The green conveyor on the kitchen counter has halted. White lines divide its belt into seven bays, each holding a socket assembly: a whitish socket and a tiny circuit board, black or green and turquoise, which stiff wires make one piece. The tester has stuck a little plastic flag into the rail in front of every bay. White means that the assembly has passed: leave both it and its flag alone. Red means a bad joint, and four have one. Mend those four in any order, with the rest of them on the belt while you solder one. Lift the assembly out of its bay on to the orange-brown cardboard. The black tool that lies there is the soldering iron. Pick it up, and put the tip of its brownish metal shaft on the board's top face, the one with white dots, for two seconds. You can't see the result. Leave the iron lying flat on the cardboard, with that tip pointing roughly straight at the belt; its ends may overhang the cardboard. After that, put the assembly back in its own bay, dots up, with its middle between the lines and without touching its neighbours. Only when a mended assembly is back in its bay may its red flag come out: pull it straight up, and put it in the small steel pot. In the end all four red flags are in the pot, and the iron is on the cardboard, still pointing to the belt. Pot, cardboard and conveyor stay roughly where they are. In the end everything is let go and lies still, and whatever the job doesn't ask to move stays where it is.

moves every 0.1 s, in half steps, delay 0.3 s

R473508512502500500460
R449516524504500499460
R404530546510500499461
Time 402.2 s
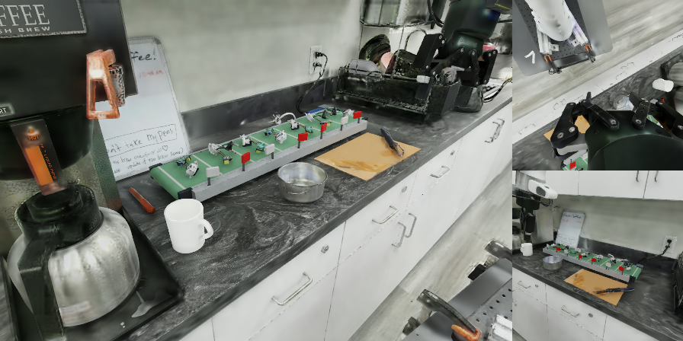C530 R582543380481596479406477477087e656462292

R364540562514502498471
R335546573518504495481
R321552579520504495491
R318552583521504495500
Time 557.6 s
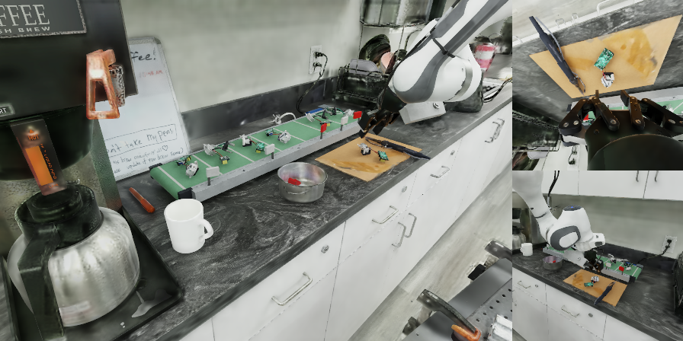C530 R585590460479589540411499455055e631464353

R500496502
R500496502
R500496502
R500496502
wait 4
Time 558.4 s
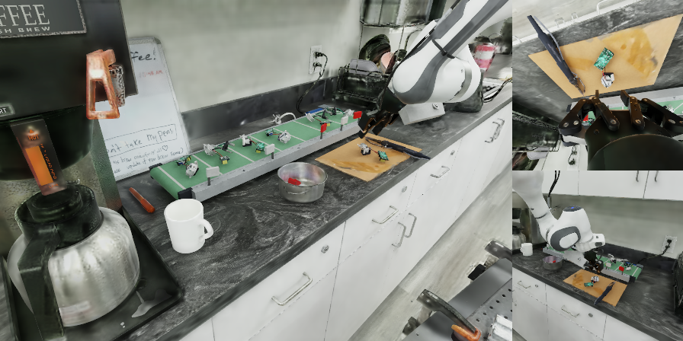C530 R584590460479589540411499455055e631464354

hold
R500518500
R500536500
R500558500500502500500
R498576500
R496574501
R494566501
R496542503
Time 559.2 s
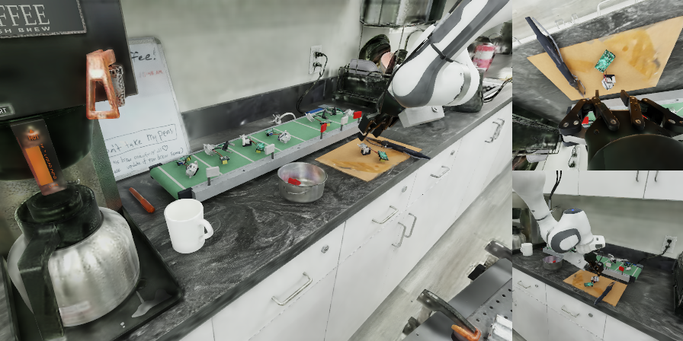C530 R585596460480589540410499456055e630466357

R495522505
R495508507
R495502507
R497502505
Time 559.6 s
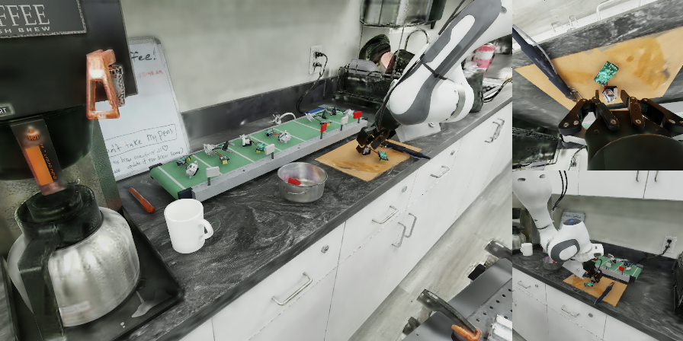C530 R585602459480590540410499456055e629469362

R496504503
R496504503502502500460
R498506500500502500460
R498504500500502500460
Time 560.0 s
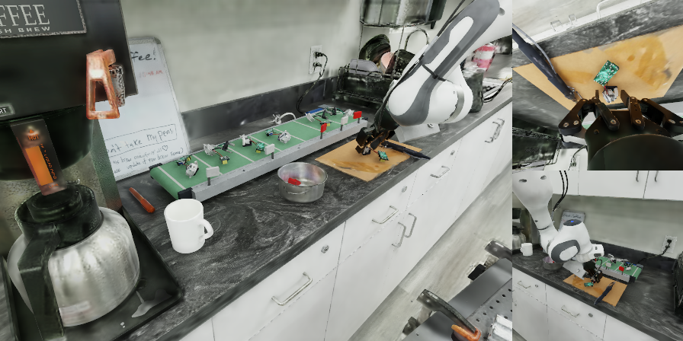C530 R585602460480589540410499456055e629469362

R500502502500500500460
R500500502500500500467
R500500502500500500468
R500500502500500500468
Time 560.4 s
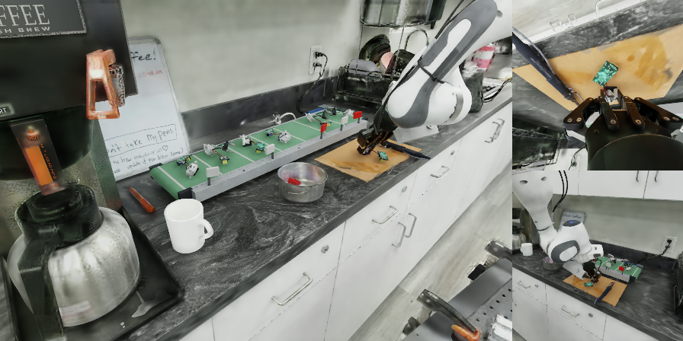C530 R584603460480589541410500457033e628469362

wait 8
R502474500
R502448500
R500402500
R497360494
R472340502
R447336508496498499490
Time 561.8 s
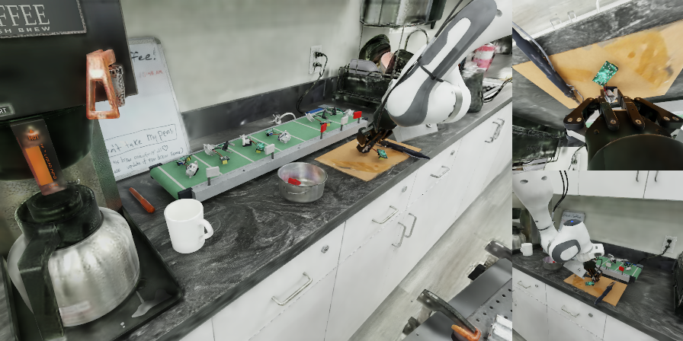C530 R584599462480589542410500457033e628468360

R406380524
R374428539496496499490
R354472554
R349500571
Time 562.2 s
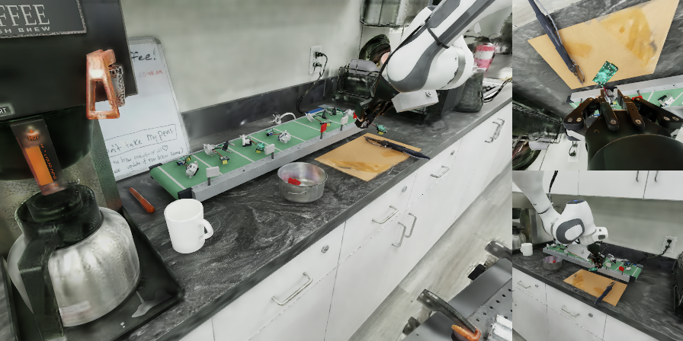C530 R578577466479588542410500456033e628464352

R346514583494498501490
R346516591
R352528592496498499490
R356536592
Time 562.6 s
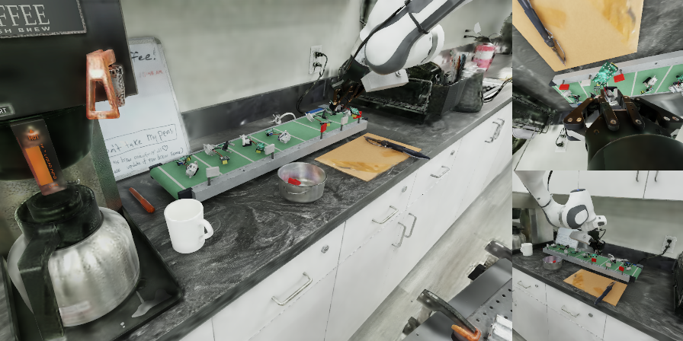C530 R556572473478588541411500454033e623468357

R391564570
R427586551
R462586532
R485572520
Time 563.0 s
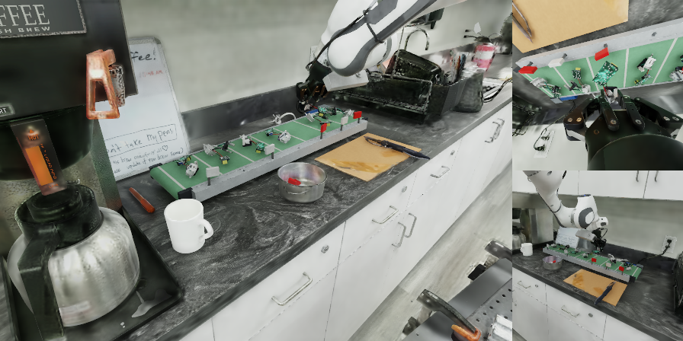C530 R534578484478589540412499452033e613480370

R492544515
R493524509
R493506505
R492496503
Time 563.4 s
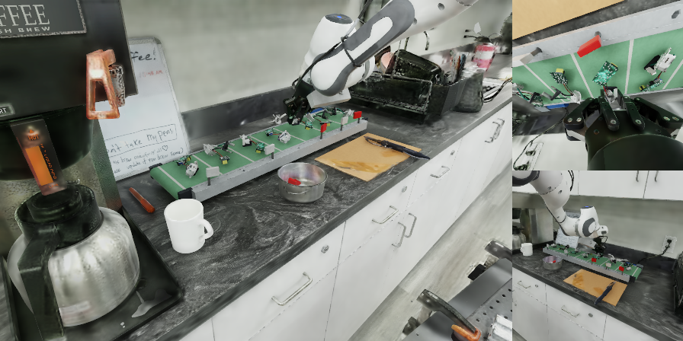C530 R532590487479590539412500453033e608487375

R492492501
R492494501
R494496499
R494496499
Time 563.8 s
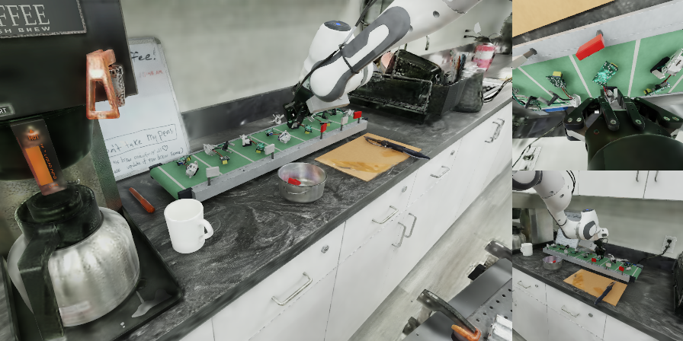C530 R531592488479590539412500453033e607489376

R496496499
R496496501
hold
hold
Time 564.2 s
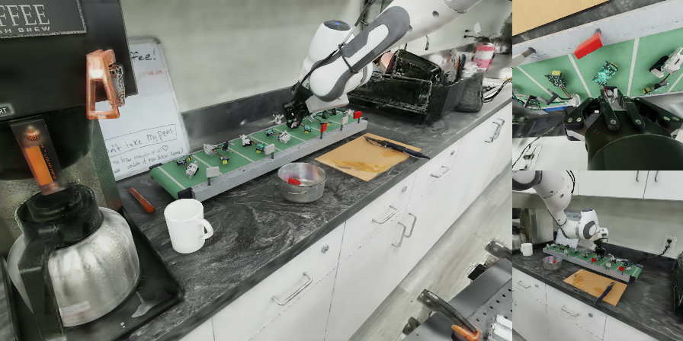C530 R531591488479589539412500453033e607489376

hold
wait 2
R500500498500498500523
R500500498500498500523
R500500498500498500523
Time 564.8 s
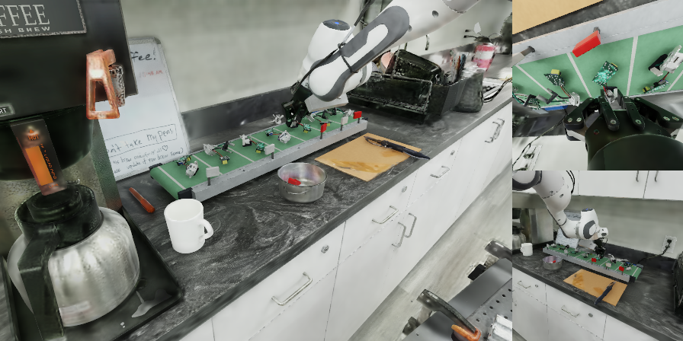C530 R530591488479589540412500453033e607489376

R502500498500498500515
R502500498500498500506
hold
R502472498
